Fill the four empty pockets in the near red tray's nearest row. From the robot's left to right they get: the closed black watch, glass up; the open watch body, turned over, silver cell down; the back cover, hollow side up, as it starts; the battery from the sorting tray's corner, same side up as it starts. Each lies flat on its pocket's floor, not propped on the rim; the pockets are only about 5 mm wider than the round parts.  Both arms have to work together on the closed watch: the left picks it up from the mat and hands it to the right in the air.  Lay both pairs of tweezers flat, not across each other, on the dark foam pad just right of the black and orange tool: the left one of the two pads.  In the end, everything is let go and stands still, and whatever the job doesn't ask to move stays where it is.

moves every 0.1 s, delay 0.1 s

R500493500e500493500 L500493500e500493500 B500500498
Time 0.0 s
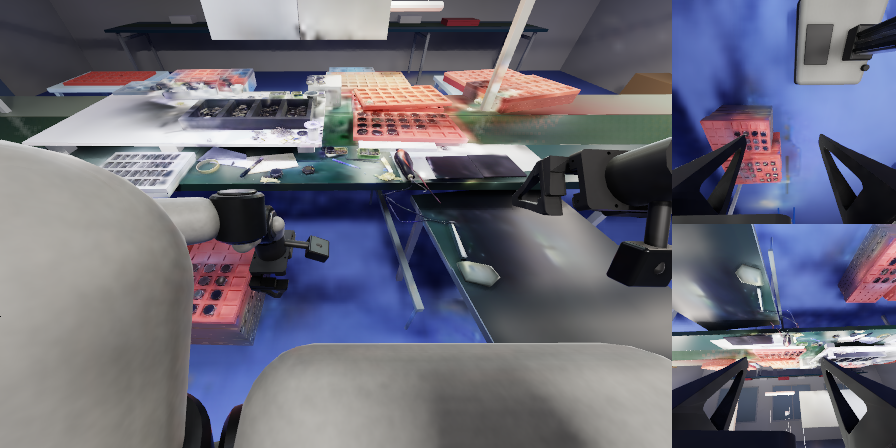C546 R578557316496581559400495499089e620556231 L472615319501600499500499400089e416527267

R500486500e500486500 L501485502e500486501
R499484500e500482501 L501481503e500482501
R498488499e500481500 L501480504e499482503
R499482499e500478499 L501479502e498479503
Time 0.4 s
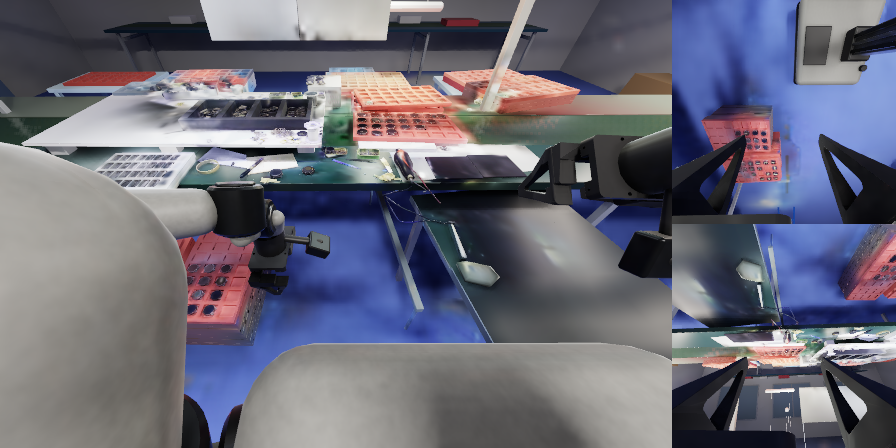C546 R578552316496581558400495500089e620552231 L472610319501600498500498400089e417522267

R499475500e500477500 L501478501e499478503
R499477500e500477499 L501477503e499478503
R500480499e499476499 L501477502e498478503
R499476499e499476499 L500477502e498477503
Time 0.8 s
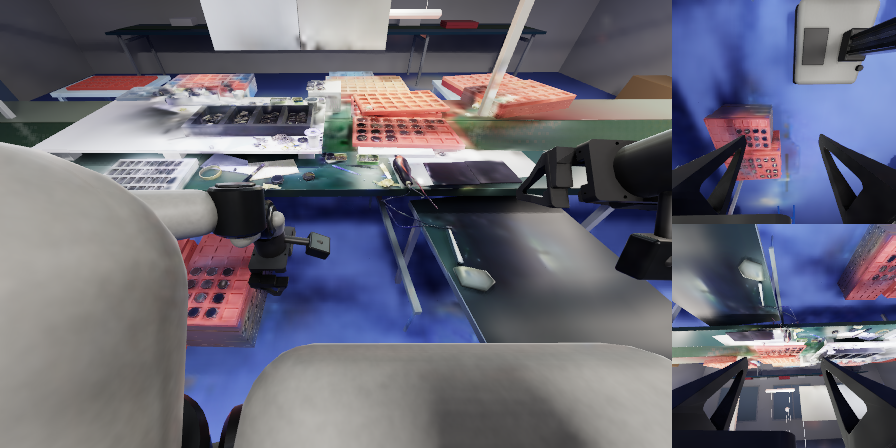C545 R574554316496581558400495500089e616554231 L468612320501600498499498400089e412525268

R499477500e499477499 L501478503e498479503
R500480500e499476498 L501478502e498478503
R499477499e499476499 L501477501e498477503
R499479499e499477498 L501477503e498478503
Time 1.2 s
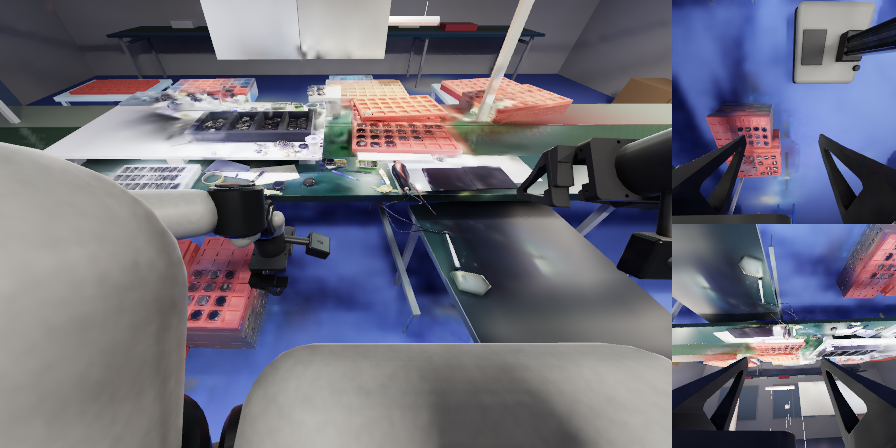C546 R576553318496581559400496499089e618554233 L470611320501600499500499400089e414524267

R500485499e499482497 L501484502e498484504
R499483499e499482498 L500485501e498484503
R498483499e500482499 L500483502e498483503
R499477500e500478500 L501479502e499479503
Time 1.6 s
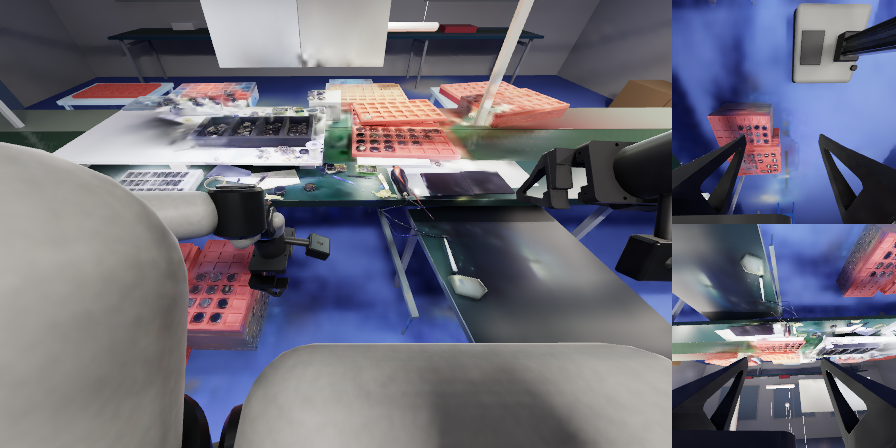C546 R575554316496581558400496500089e616554231 L469612319501600498499498400089e413524267

R499477500e500478499 L501477503e499479503
R500480499e499477498 L501477502e498478503
R499482499e499482499 L501484501e498484503
R498490499e499490499 L501490503e498491503
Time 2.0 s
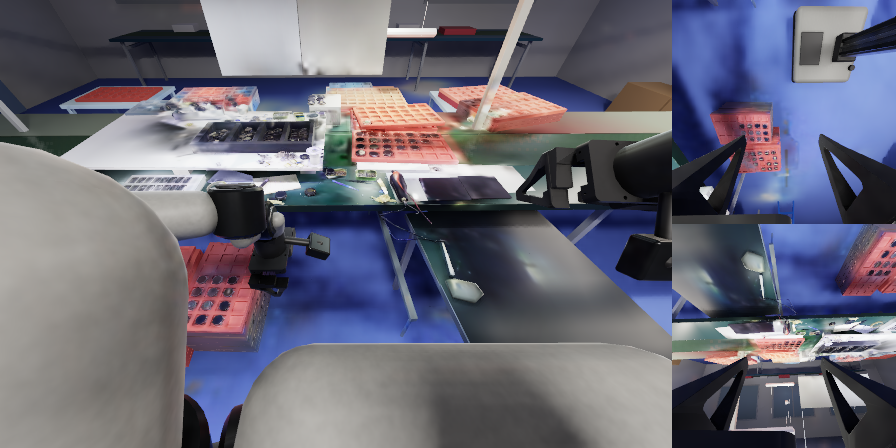C546 R575547318495580559400496498089e619549234 L469605319501600499501499400089e414519266

R500497500e499494499 L501496500e498496503
R499494500e500497500 L501497503e499498502
R499497499e500498500 L501498503e499499502
R498498499e500499500 L501498503e499499502
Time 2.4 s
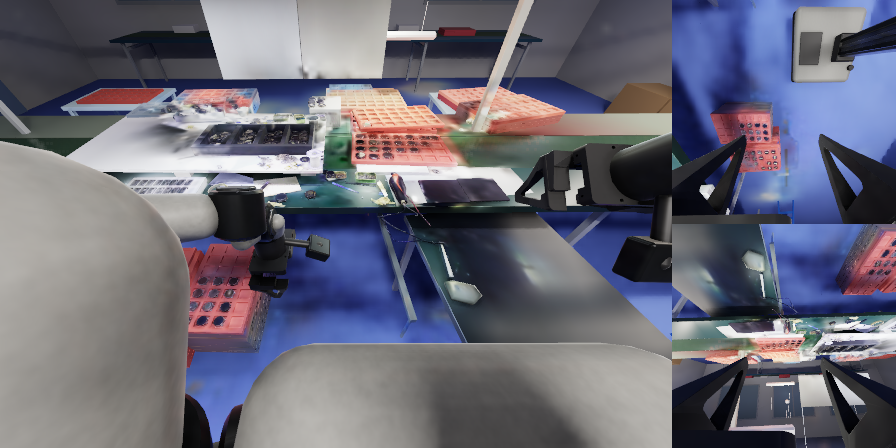C546 R575554316497581559400496500089e617554231 L469612318501600498500498400089e413525266

R499498500 L500498502
L500499502
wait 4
Re500499500
R500500501499501502500e500500500
R501503503498502503500e500500501
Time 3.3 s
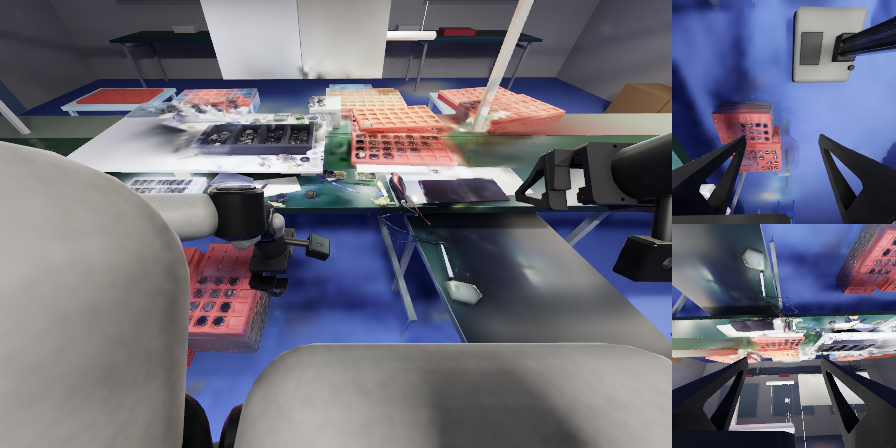C546 R575554316496581559400496500089e617555231 L469612319501600498500498400089e413525266

R502505506497504505500e501501501
R503505509497506507500e501501502
R504506511496508508500e501501502
R504508512496509509500e501502503
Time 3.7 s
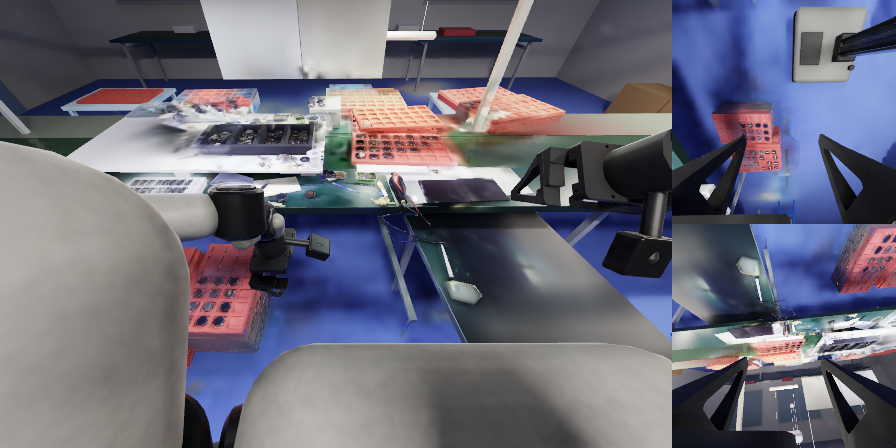C546 R576557318492583555401487506089e617555231 L469612319501600498499498400089e413525266

R504510513495509510500e501503503
R505510515495510511500e501503504
R505510517494512512500e501503505
R505513518494513513500e501504505
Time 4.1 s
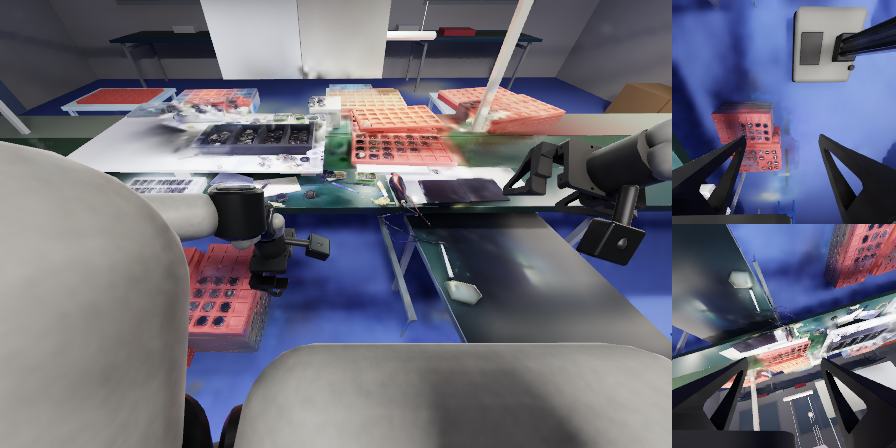C546 R577563325485586549407471524089e618557233 L469612319501600498500498400089e413525266

R504514519494513514500e501504505
R504516520493513515500e501505505
R504517521493514515500e501505507
R503518521493515515500e501506507
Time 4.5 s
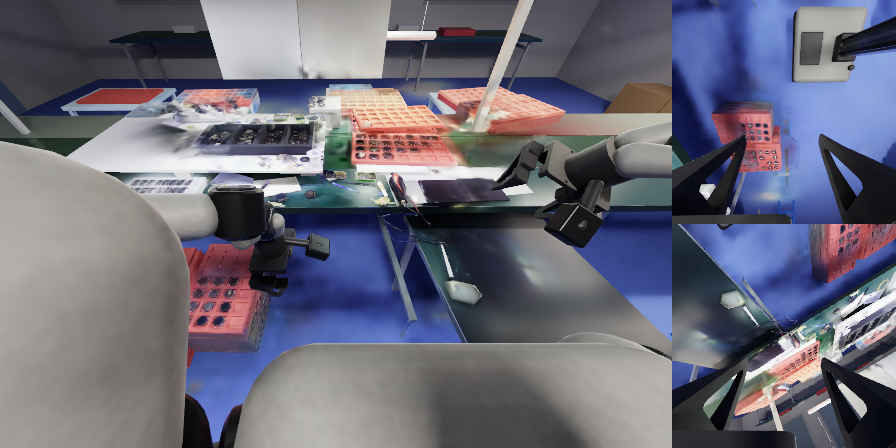C546 R578571332475587543422456543089e618560235 L469612319501600498500498400089e413525266

R502519522493515515500e501507507
R500522522492515515500e500507509
R499522522492516515500e500507509
R497523521492516515500e500507509
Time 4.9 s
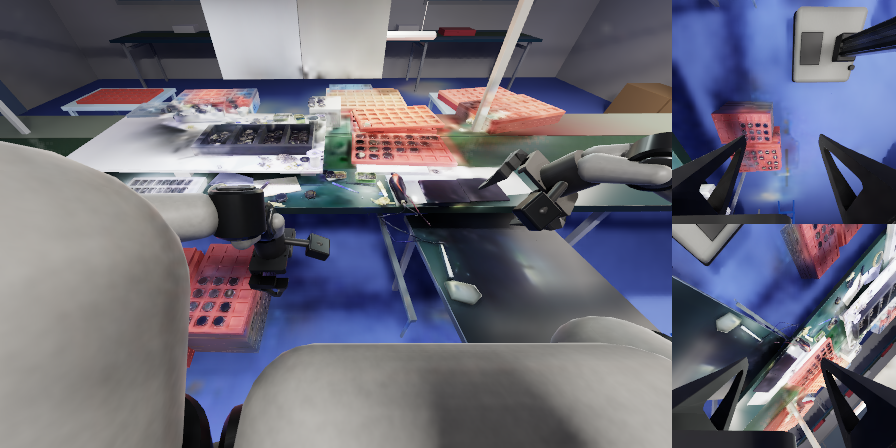C546 R578580340466585539441448561089e618563238 L469612319501600498500498400089e413525266

R496525520492516514500e499507510
R493526519491515513500e499508511
R490527518491515512500e498508512
R487526517491515511500e498507512
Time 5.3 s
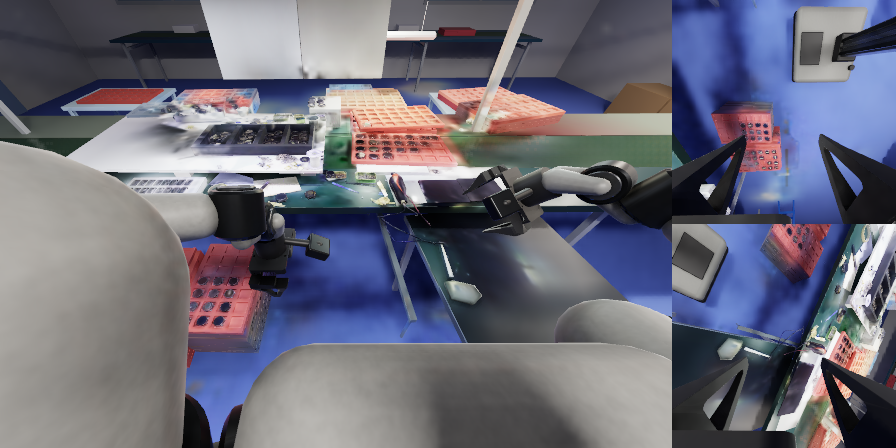C546 R573594347457583536469449581089e618567242 L469612319501600498500498400089e413525266

R485527514491515511500e497507512
R482528511491514510500e497507512
R480528508490513508500e496507512
R477527505490512507500e495506513
